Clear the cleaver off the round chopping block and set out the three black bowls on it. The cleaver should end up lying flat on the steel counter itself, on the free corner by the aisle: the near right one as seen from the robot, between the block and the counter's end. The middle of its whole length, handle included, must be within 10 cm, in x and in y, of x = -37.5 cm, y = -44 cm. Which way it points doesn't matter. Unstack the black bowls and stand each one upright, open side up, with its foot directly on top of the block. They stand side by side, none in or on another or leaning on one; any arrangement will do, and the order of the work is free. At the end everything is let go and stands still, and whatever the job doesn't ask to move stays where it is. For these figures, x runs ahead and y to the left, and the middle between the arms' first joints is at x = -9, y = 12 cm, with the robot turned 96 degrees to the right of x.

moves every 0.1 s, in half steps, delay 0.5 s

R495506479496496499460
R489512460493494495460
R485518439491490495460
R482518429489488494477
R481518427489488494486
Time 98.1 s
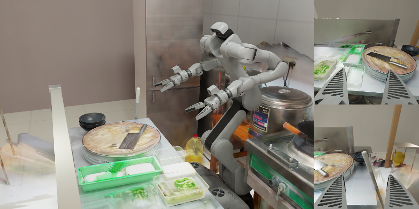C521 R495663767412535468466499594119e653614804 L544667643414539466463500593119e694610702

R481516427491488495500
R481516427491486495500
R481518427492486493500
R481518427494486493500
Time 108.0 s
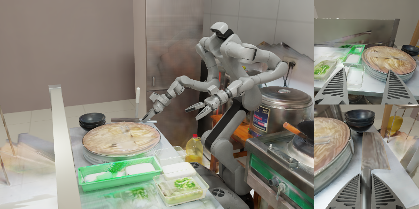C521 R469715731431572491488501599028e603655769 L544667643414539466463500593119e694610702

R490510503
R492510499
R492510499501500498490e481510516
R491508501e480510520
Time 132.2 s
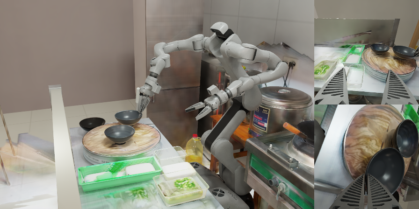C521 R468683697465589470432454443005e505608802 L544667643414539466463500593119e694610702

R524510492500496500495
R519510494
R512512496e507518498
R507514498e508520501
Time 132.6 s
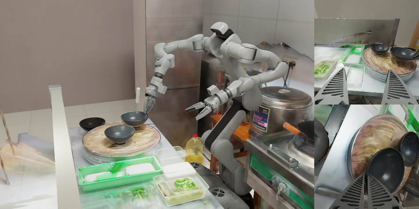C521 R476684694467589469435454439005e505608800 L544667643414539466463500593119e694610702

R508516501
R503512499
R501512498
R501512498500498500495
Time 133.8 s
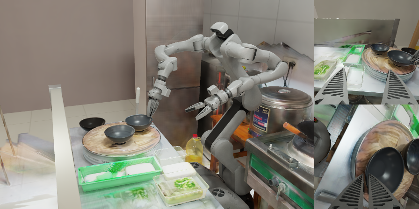C521 R482688692468589467437454437018e507612799 L544667643414539466463500593119e694610702

hold
hold
hold
hold
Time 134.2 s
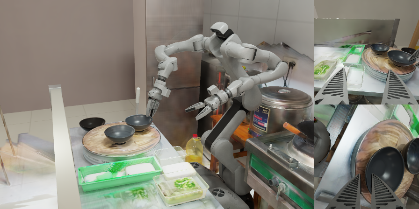C521 R482689692468589468437454437028e507612799 L544667643414539466463500593119e694610702

R502480505
R504460508
R484450513500504500500
R463446518500508500500
R445466522500510500500
R434484522500512500500
R431498523500512500500
R432500522498512499500
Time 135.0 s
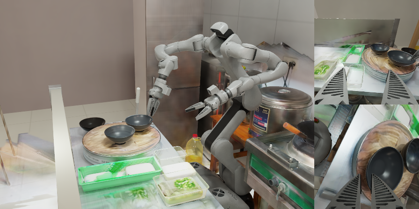C521 R482685694468589468436455437028e506611800 L544667643414539466463500593119e694610702

R433502520498512499500
R432504522500512500500
R433506520500512500500
R433506520500512500500
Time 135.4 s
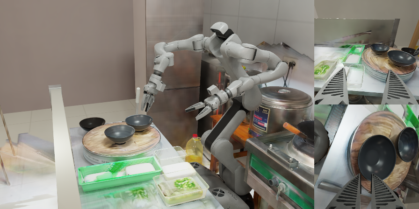C521 R472680698466589471432455442028e505607802 L544667643414539466463500593119e694610702

R435508519498512499500
R436508517498512499500
R435514519500510500500
R436514517500510500500
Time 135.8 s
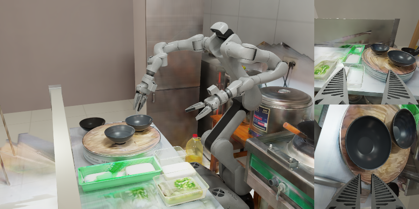C521 R458681703463589474428455448028e506608804 L544667643414539466463500593119e694610702

R439514515498512499500
R439516514498512499500
R441522514498510499500
R442522512498510499500
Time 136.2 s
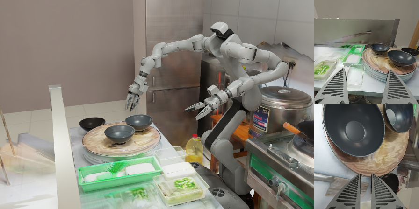C521 R445684708461589477423455454028e506608803 L544667643414539466463500593119e694610702

R441526514499510497500
R442526512499510497500
R467514503
R474514501498504499500
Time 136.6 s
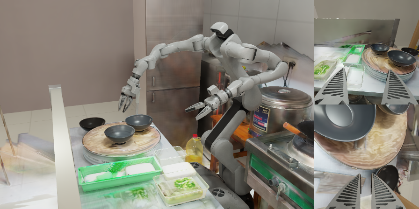C521 R432688712459589480420455461028e506610801 L544667643414539466463500593119e694610702

R467516503498506499500
R466518504500506500500
R482508496
R486506497498502499500
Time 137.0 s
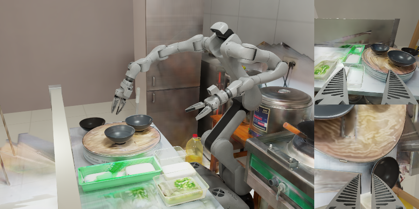C521 R420693716459590484417455466028e506612796 L544667643414539466463500593119e694610702

R483508500
R484508498498504499500
R489506496
R491504495
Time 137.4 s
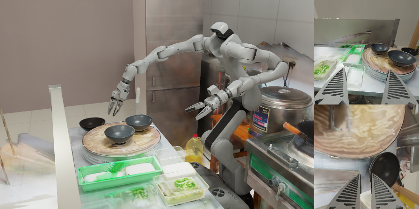C521 R414697718458590485416455469028e506613792 L544667643414539466463500593119e694610702

R491504495
R491502495498502499500
R493502495
R493502495
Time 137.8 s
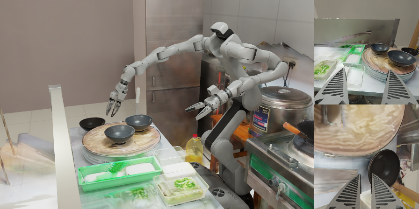C521 R411699719458590486415455471028e506614790 L544667643414539466463500593119e694610702

R496500494
R498498493
R499496491
R501496492
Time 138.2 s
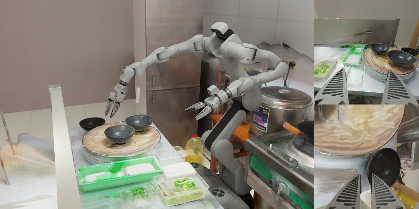C521 R409700720457590487415455472028e506614788 L544667643414539466463500593119e694610702

R501496492
R501496492
R500498494
hold
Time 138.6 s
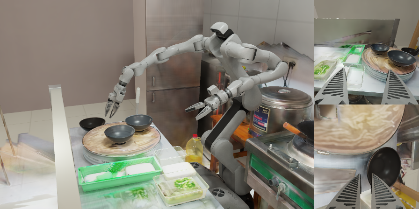C521 R408701720457590487415456472028e506614787 L544667643414539466463500593119e694610702

hold
hold
hold
R488516498499502502500
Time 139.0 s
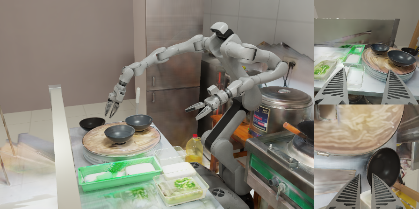C521 R408700719458590486415456472028e506614787 L544667643414539466463500593119e694610702

R477534493
R481542493
R486538491
R492524493500500500493
R498514495500500500493
R501506498500500500474
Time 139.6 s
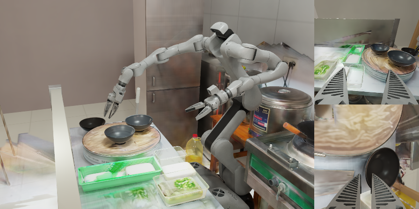C521 R406702719457589486415455473028e507615785 L544667643414539466463500593119e694610702

R503502499500500500479
R500500500500500500495
R499500502500500500495
R499500504500502500495
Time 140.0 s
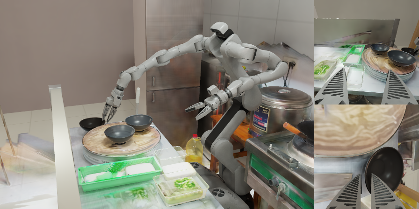C521 R403708718456589486415454473023e509617778 L544667643414539466463500593119e694610702

R499488502
R499476502
R497454501
R496440500
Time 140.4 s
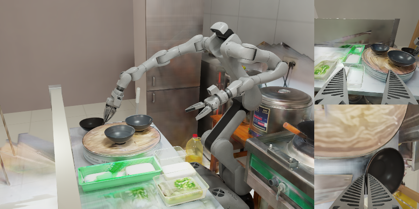C521 R403709717457589486415454473005e509618778 L544667643414539466463500593119e694610702

R495438502
R494444504
R494464504
R494484504
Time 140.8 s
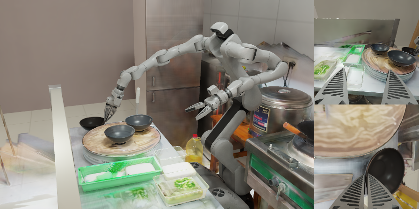C521 R404706717457589486415455474005e508617779 L544667643414539466463500593119e694610702

R497494503
R497496503
R497496501
R497496501
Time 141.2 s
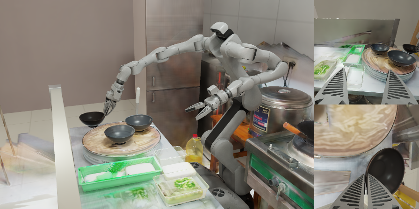C521 R404696717457589486415455474005e506613782 L544667643414539466463500593119e694610702

R497496501
hold
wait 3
R511488489500496500495
R523476479500494500495
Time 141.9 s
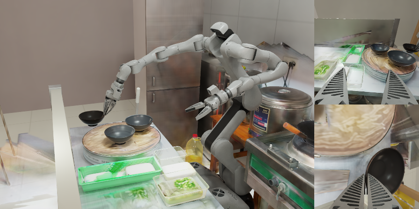C521 R403695717457589486415455474005e506612783 L544667643414539466463500593119e694610702

R532466471500492500495
R537464469500492500495
R540466466500490500495
R541472464502490501495
R544480463502490501495
R547484460500490500495
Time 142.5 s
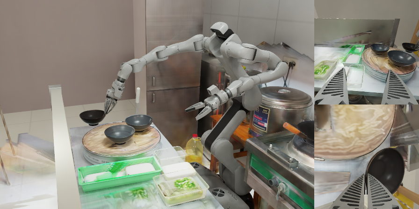C521 R407692714457589485416455472005e505611784 L544667643414539466463500593119e694610702

R550492459500488500495
R550498459500488500495
R550502459500490500495
R544504461502490501495
